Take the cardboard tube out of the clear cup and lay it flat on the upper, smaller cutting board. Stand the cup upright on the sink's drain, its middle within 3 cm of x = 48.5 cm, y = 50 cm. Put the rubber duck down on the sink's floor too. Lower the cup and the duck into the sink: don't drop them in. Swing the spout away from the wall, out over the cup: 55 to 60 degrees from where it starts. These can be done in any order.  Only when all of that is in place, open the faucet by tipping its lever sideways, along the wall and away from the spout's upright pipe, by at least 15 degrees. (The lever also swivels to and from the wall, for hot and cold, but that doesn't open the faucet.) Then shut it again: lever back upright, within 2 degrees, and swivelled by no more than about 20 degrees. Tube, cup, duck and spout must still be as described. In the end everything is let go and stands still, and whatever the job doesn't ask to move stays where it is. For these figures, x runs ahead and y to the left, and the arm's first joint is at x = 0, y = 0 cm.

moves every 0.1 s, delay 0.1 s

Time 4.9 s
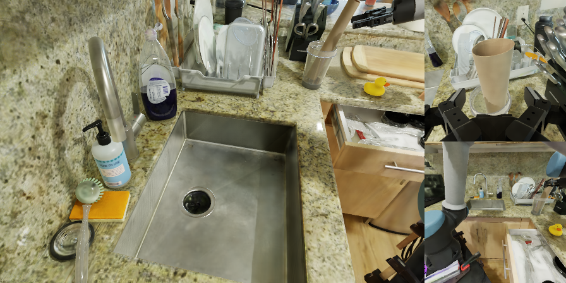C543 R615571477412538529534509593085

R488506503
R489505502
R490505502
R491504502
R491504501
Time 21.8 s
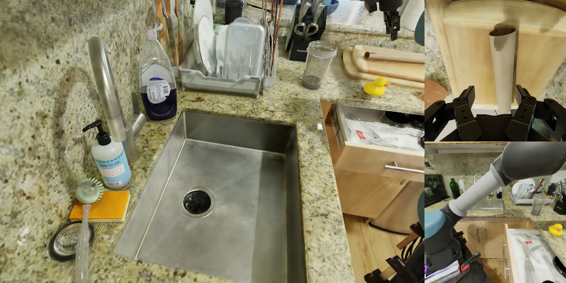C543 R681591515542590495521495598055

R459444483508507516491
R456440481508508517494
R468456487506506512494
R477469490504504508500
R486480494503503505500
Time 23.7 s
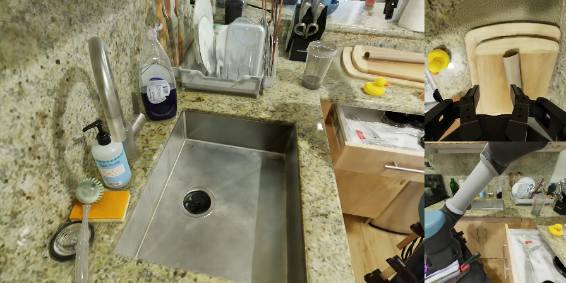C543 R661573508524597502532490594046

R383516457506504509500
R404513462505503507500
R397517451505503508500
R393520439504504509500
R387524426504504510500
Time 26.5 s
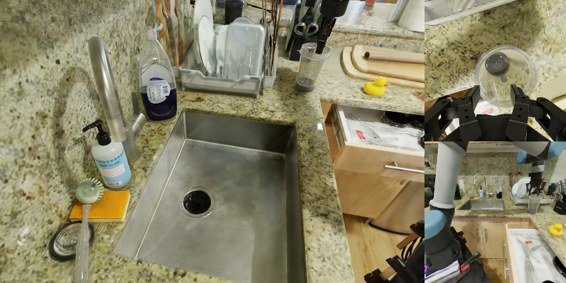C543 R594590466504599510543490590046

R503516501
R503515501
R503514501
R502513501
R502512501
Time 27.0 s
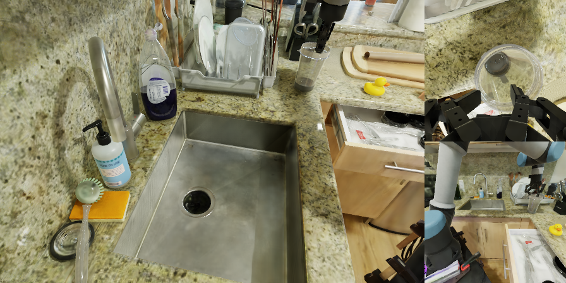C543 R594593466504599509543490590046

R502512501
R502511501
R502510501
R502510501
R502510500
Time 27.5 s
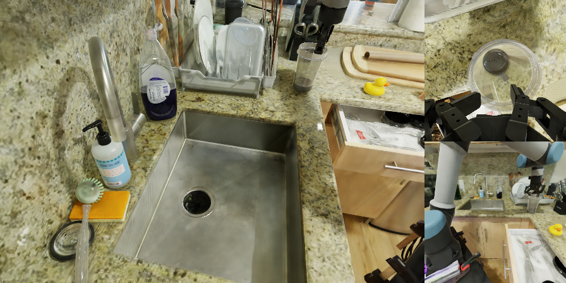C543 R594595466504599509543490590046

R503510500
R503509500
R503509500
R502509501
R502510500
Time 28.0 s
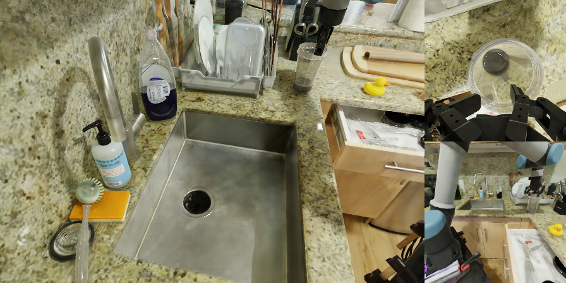C543 R594596466504599510543489590046

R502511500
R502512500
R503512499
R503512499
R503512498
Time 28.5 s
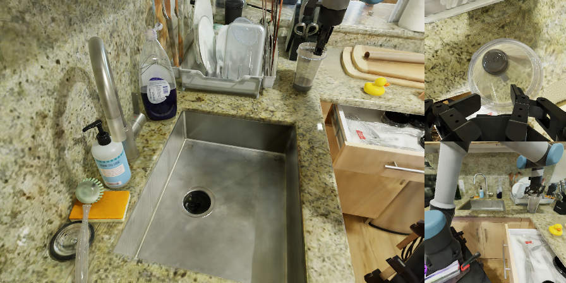C543 R594596467504599511543489590046

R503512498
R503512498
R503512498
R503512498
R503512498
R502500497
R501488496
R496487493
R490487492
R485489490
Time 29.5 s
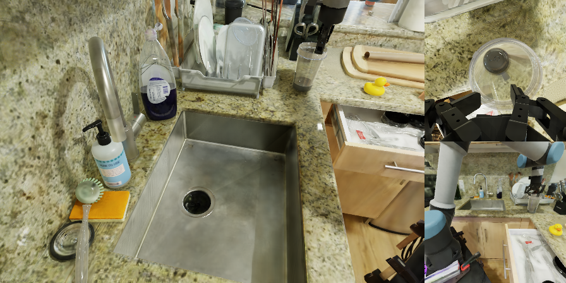C543 R594594466504599509543490590046

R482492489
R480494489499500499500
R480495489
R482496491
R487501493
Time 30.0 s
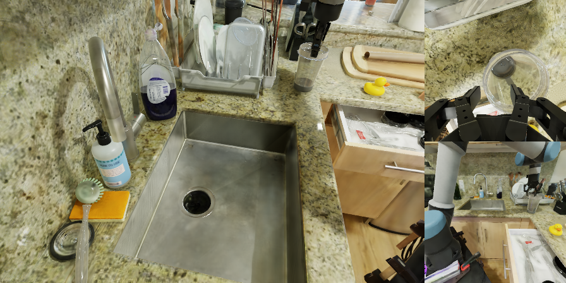C543 R588592463505600508543490590046

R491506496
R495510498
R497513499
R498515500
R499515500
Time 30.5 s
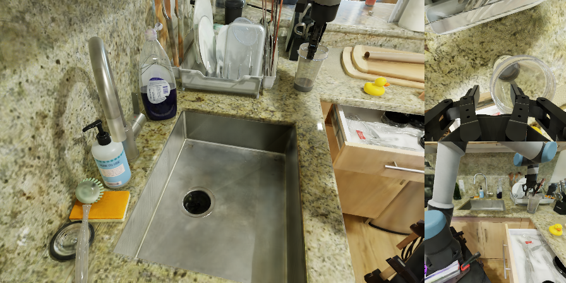C543 R586593462505600509542490590046

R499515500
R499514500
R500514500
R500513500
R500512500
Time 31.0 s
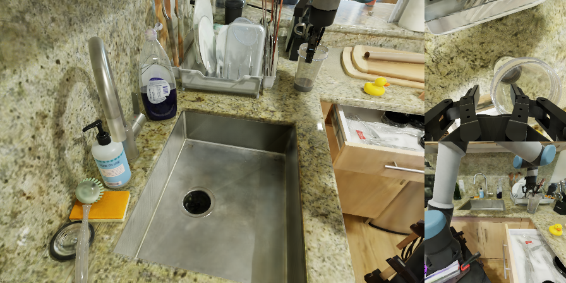C543 R586596462505600509543490590046

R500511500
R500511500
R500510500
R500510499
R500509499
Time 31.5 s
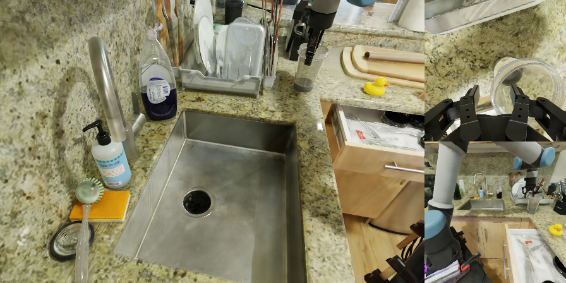C543 R586598462505600509543490590046

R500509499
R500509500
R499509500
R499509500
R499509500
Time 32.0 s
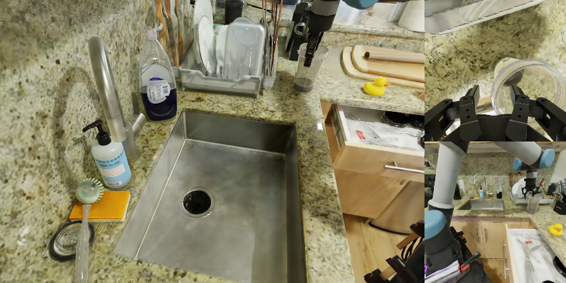C543 R585599462505600509543490590046

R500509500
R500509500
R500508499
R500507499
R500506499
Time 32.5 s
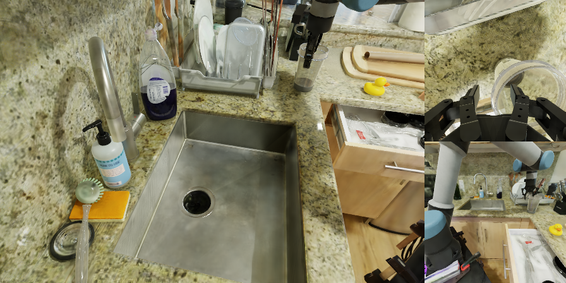C543 R585600462505600509543490590046

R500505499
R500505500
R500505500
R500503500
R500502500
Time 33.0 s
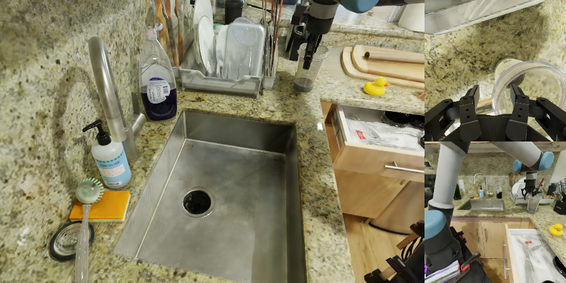C543 R585601462505600508542490590046

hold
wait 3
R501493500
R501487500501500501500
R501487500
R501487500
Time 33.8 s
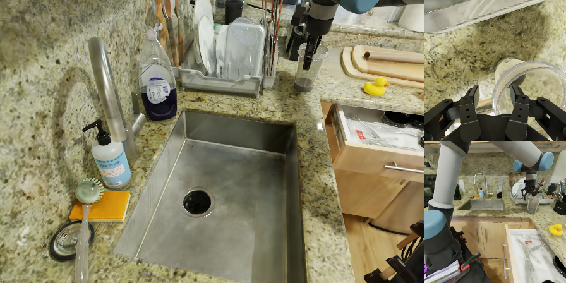C543 R585601461505600508543491590046

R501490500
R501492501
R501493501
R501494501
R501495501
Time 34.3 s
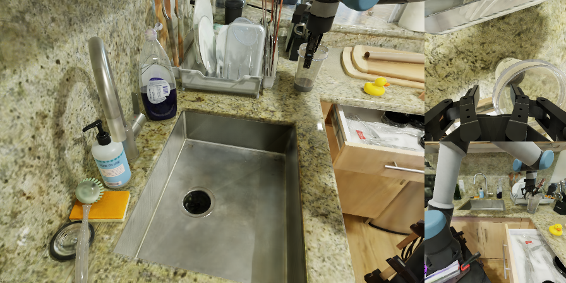C543 R585599461505600508543490590046

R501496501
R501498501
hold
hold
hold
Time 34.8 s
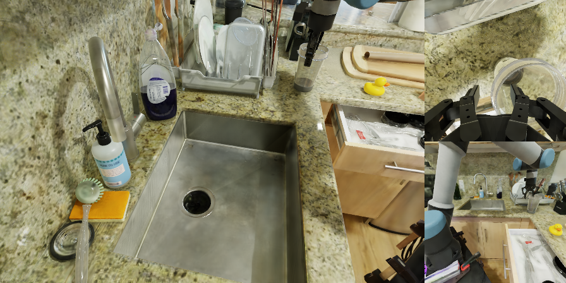C543 R586598462504600509543490590046

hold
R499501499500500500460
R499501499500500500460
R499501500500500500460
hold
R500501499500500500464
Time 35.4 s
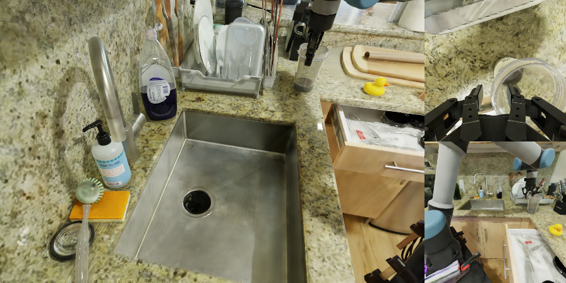C543 R586598462504599509543490590021

R500501499500500500479
R500501499500500500493
R500501499499500500493
R500501499499500500493
hold
hold
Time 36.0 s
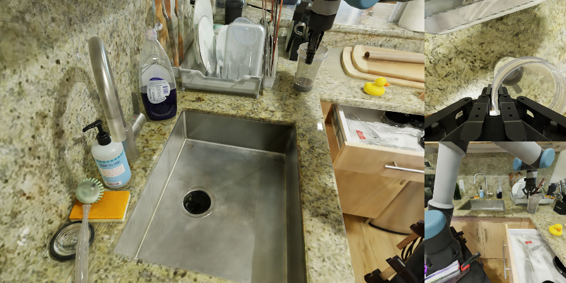C543 R586598462504600509543490590007

hold
hold
R500489500
R499478499
R497460490500499500493
R494445480
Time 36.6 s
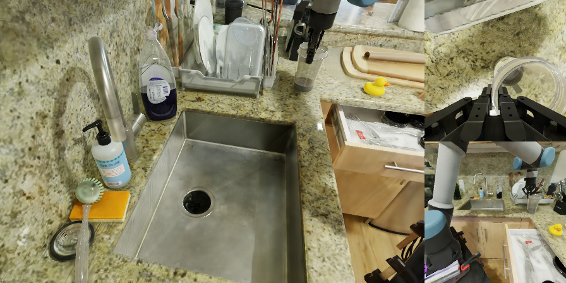C543 R586596461504600508543491590007

R489439464501497500493
R485438451501496500493
R482441441501496500493
R481444435501495500493
R480446432501496500493
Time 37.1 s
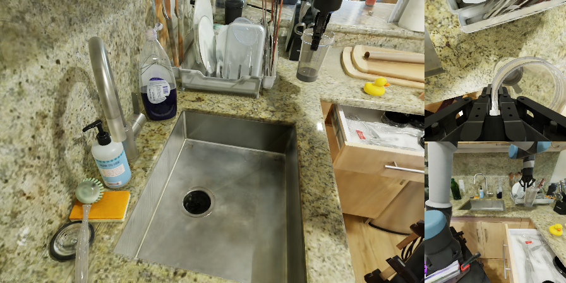C543 R582579448504600508540491591007

R480448430501495500493
R480448429501496500493
R480449429501495500493
R480449429501495500493
R480449428501495500493
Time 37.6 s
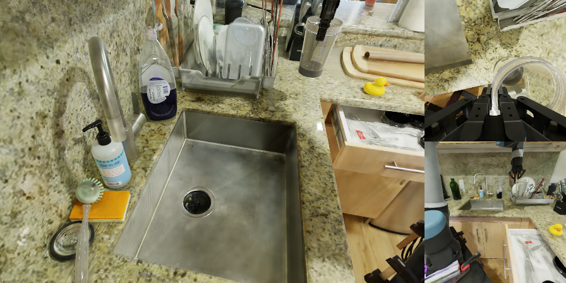C543 R575564427504600509535491593007

R485461445501497500493
R491473462
R495483479
R498490490
R499494496
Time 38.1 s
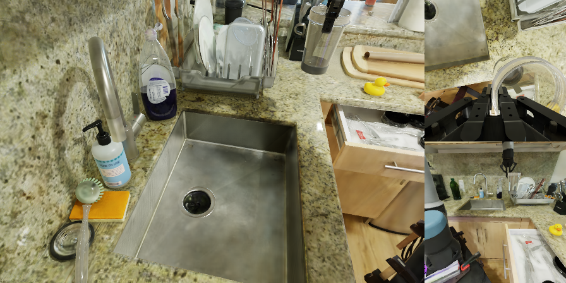C543 R572555414503600509533491594007

R500495498
R500496499
R500497500
hold
hold
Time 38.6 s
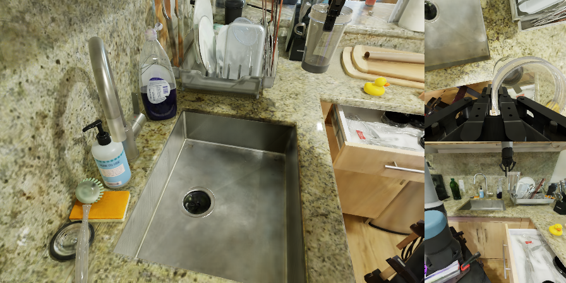C543 R572554413503599509533490594007

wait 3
R489509500
R459529497499499500493
R416561488
R368598468499497500493
R384588469
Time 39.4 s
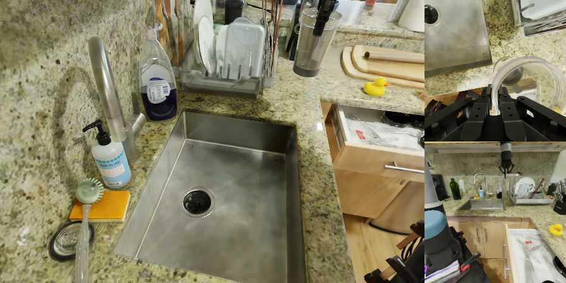C543 R559562412503600509532490594007

R412569472
R394590449
R420571457
R390604425500498499493
R418581438
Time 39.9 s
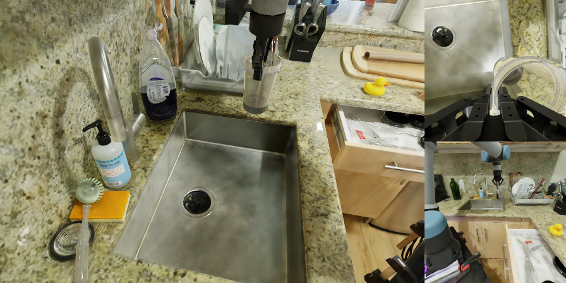C543 R526588399503600509530490595007

R403605408500497499493
R431580427
R426596404
R449571428
R451576419500498500493
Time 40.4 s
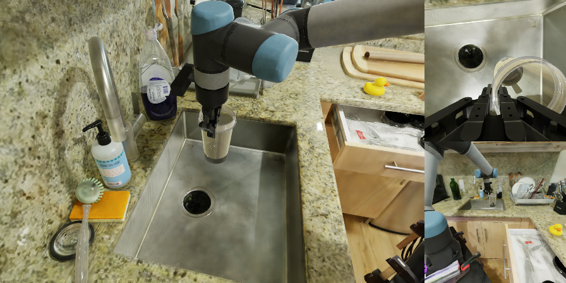C543 R499617372503599510527490596007

R464563431
R477545451
R488527471
R497512489
R502503500
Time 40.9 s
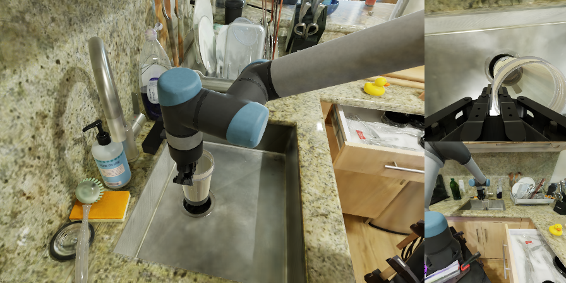C543 R489633353502599510526490596007

R504498506
R505496508
R505495509
R505495508
R503495506
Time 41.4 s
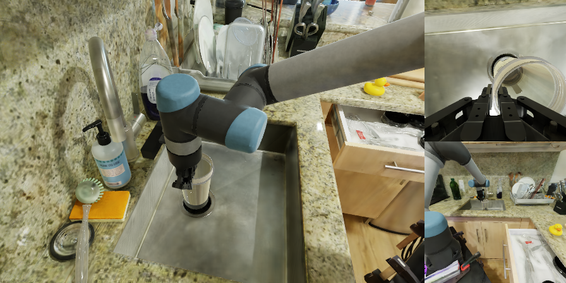C543 R489634353503599510526490596007

R502496504
R500497501
R499498500
R499499498
R499500498
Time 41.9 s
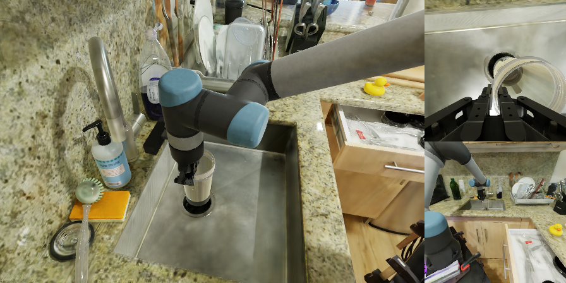C543 R490633355503599510526490596007

R499500498
R499501498
R499501498
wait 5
R500503501
R500505501
R500506501
R500507501
R501508501
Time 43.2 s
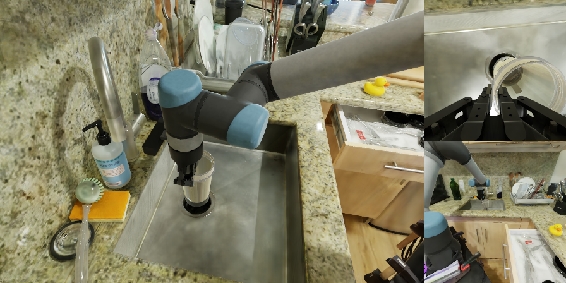C543 R490633354502599510526490596007

R501508500
R501508500
R501507500
R500507501
R500507501
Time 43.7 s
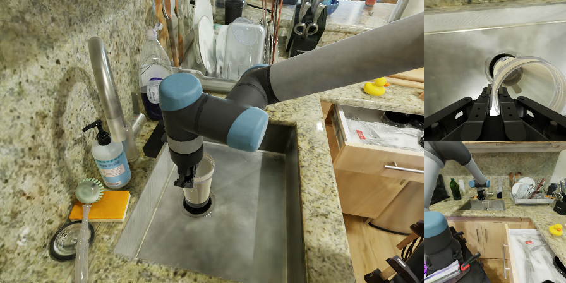C543 R490635354502599510526490596007

R500506501
R501506500
R501506500
R501507500
R501507500
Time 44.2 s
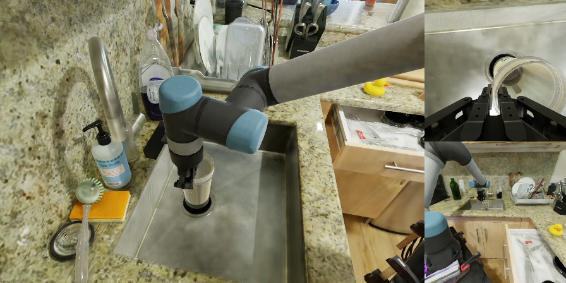C543 R490636354502599510526490596007

R500507501
R500506501
R500505501
R501504500
R501503500
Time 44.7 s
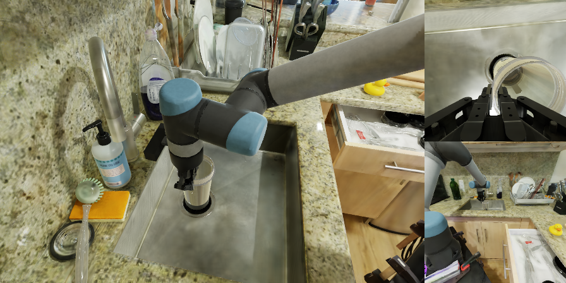C543 R490637354502599510526490596007

R501502500
hold
hold
hold
hold
R500500501500500500533
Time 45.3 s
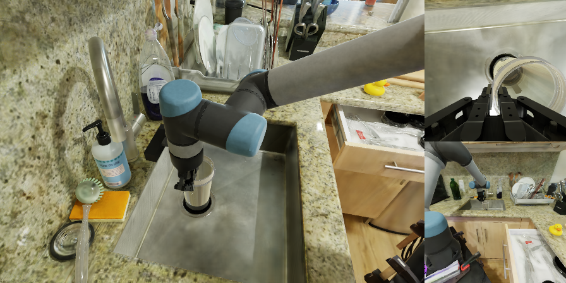C543 R490638354503599510526490596007

R500500501500500500533
R500500501500500500533
R500500500500500500533
R500500500500500500525
R500500500500500500510
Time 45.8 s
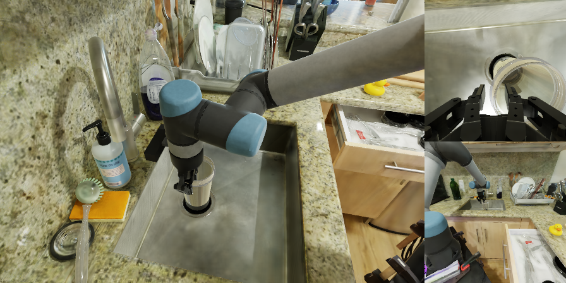C543 R490638354503599510526490596040

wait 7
R500488499
R499476498
R505456498500501500500
R509438499499502501500
R523430503498505501508
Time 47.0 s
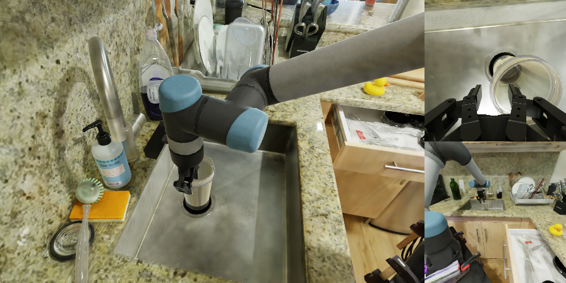C543 R491633354503599509526490596039

R536427507497507502508
R546427511496509502513
R554429513496510502513
R543445510497508502514
R545446511496508502511
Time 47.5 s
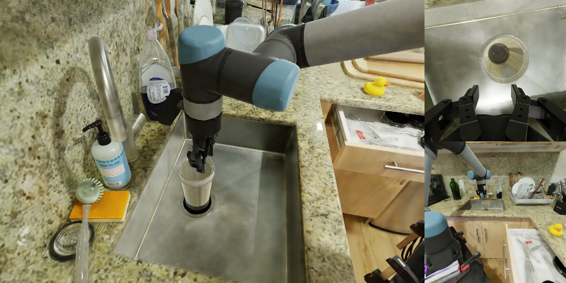C543 R502612357503600506534494594050

R547446511496508502508
R552441513496509502512
R556437514495510502508
R544450510497508502506
R531465507498505502506
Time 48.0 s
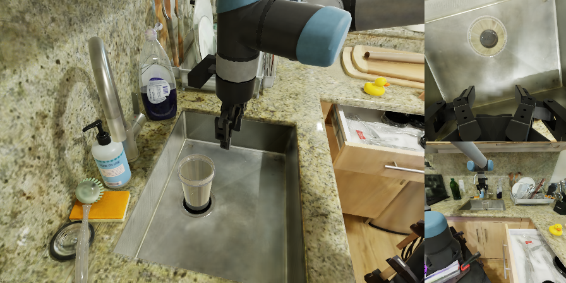C543 R517596361501600501542499591062

R518479503499503501500
R509488501
R505493500
R502495500
R501496500
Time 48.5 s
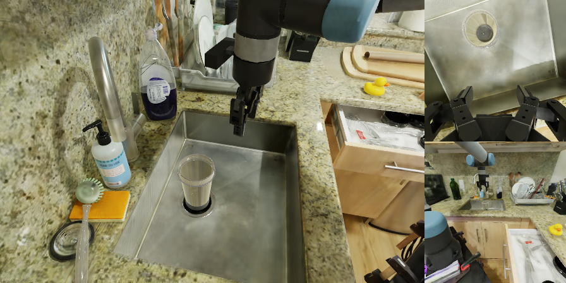C543 R521591362501600500544500590064

R500498500
hold
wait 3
R501501506
R507503523
R518505549
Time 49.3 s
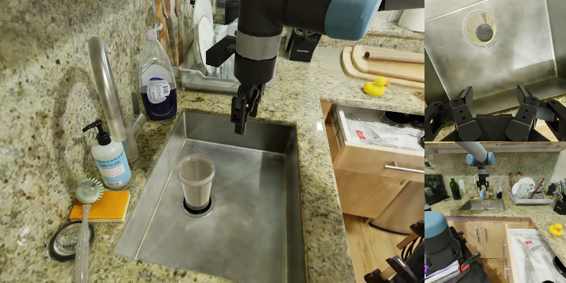C543 R522590362500600500544500590064

R532509580
R551513611
R545512594
R563515612
R585517627
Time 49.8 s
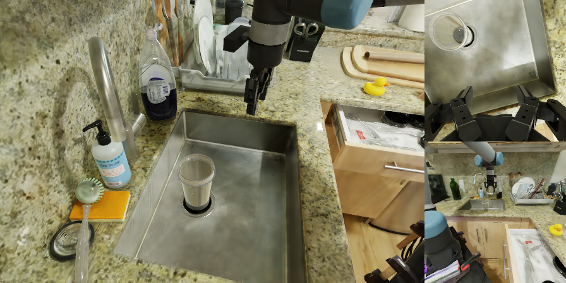C543 R533593388500600500544500590064

R573515604
R597517619
R576514587
R603517602
R582513576
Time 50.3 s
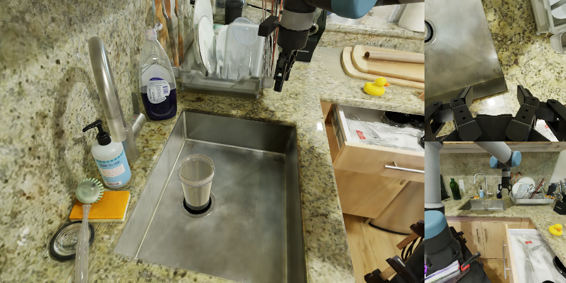C543 R557597421500600500544500590064

R613517590
R589513567
R620517577
R594513557
R624516563
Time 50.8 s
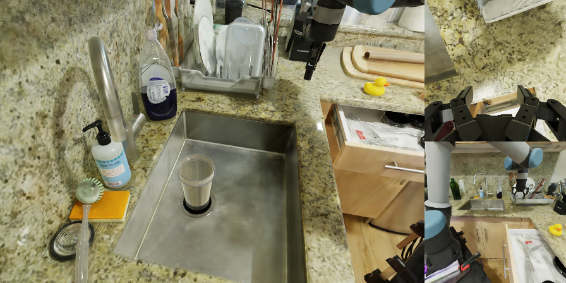C543 R587601445500600500544500590064

R596513546
R623516549
R594513535
R616515535
R627516531
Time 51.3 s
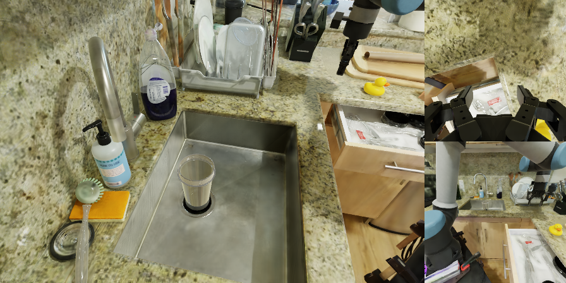C543 R619604459500600500544500590064

R604513523
R606513519
R594512513
R577510509
R554508505
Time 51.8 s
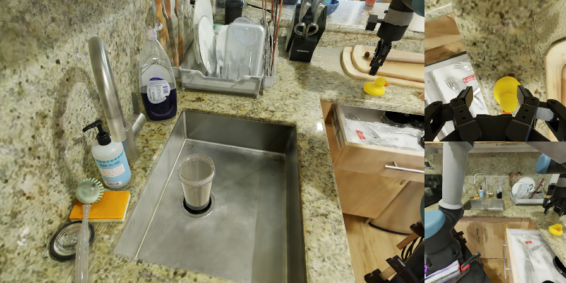C543 R651608465500600500544500590064

R533506503
R517504501
R508503501
R504503501
R502503501
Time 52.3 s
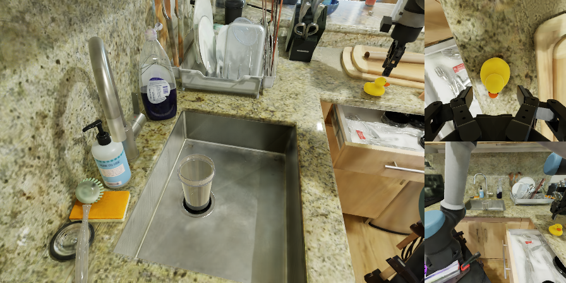C543 R659608466500600500544500590064

R501503501
R500502500
hold
hold
hold
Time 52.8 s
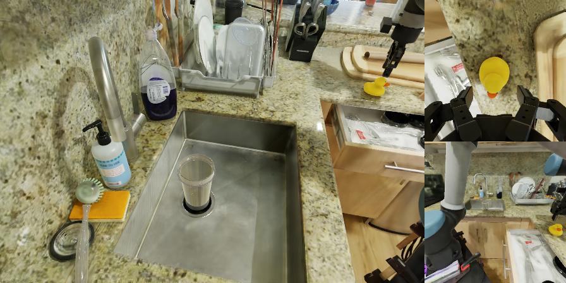C543 R659609466500600500544500590064

hold
R500504499
R500508499
R500512499
R500514498
R500515498
R500514498
R500513498
